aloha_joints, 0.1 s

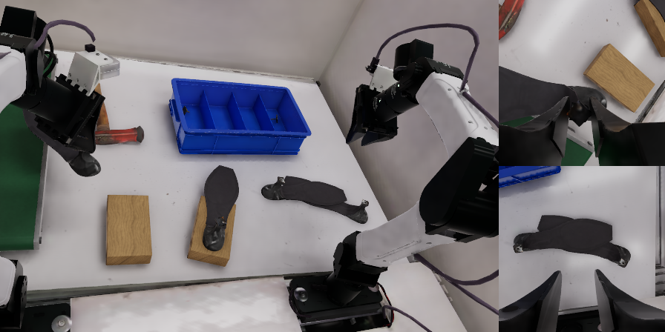R joints -18 73 70 -57 -4 -8, 270 -380 205, 47 -8 -88, -16 -99 0, 36. L joints -7 74 59 -46 37 33, 264 181 169, 30 -65 -70, -79 -58 20, 21. Camera -267 192 715, 61 -39 -69, -25 -92 30
[-0.128, 1.284, 1.021, -0.801, 0.648, 0.570, 0.24, -0.314, 1.266, 1.221, -0.988, -0.074, -0.133, 0.41]

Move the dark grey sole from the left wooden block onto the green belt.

[-0.057, 1.326, 1.074, -0.681, 0.596, 0.451, 0.00, -0.314, 1.266, 1.221, -0.988, -0.074, -0.133, 0.41]
